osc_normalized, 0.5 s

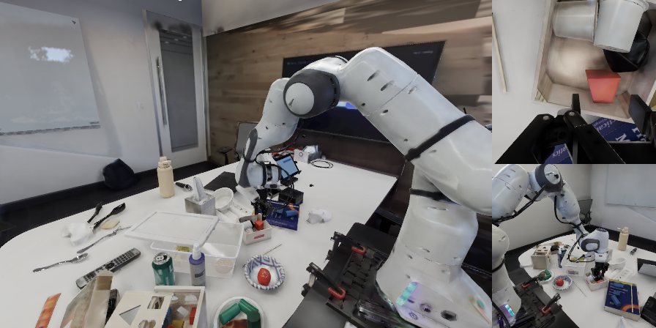R 561 -119 87, -2 -4 -100, 97 -24 -1, 53. Camera 78 553 654, 62 -71 -34, -75 -67 3

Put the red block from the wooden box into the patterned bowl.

[-0.031, 0.002, -0.074, 0.002, 0.022, -0.003, -0.20]
